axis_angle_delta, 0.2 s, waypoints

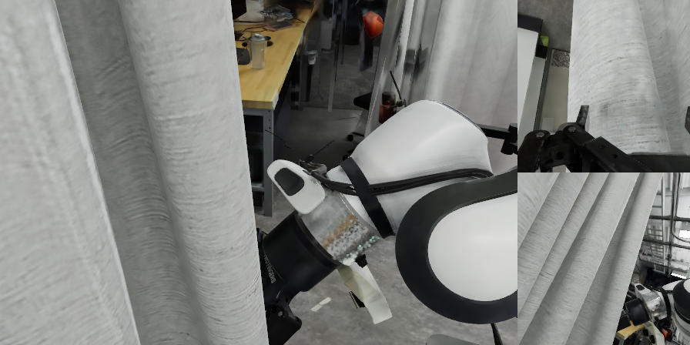R 474 92 337, 61 38 -70, -53 85 1, 88. Camera 307 372 736, 31 -80 -51, -93 -36 0

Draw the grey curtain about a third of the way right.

position: 2.2 0.3 -0.1; rotation: -0.87 0.44 -0.21 1.3
